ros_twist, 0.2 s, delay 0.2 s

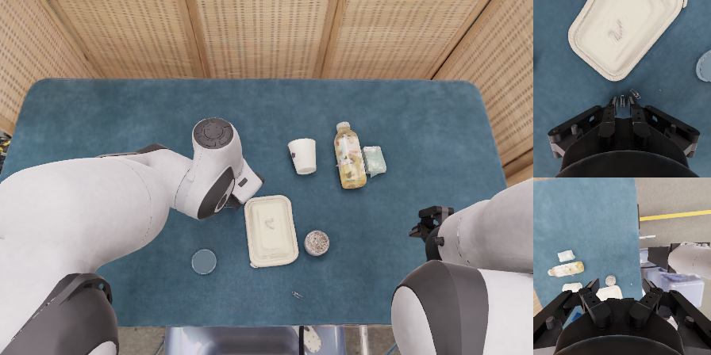R 335 -254 309, 1 0 -100, -100 3 -1, 85. L 522 96 22, 0 0 -100, -79 61 0, 22. Camera 250 -12 859, 36 2 -93, 8 -100 1

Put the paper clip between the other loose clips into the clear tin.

right_twist: {linear: {x: 0.000, y: 0.000, z: 0.000}, angular: {x: 0.00, y: 0.00, z: 0.00}}
right_gripper: {position: 0.085}
left_twist: {linear: {x: -0.002, y: -0.001, z: 0.002}, angular: {x: 0.00, y: 0.00, z: 0.00}}
left_gripper: {position: 0.022}
